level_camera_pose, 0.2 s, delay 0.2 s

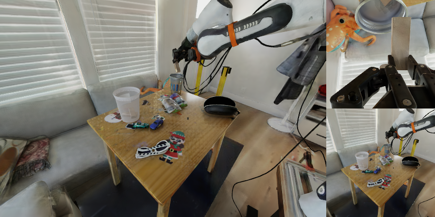R 78 158 787, -40 70 59, -86 -5 -51, 24. Camera 376, 0 52 85, 100 -1 0
R519539447460570559414495449024

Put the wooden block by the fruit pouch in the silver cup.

R522542452457566562413489452000
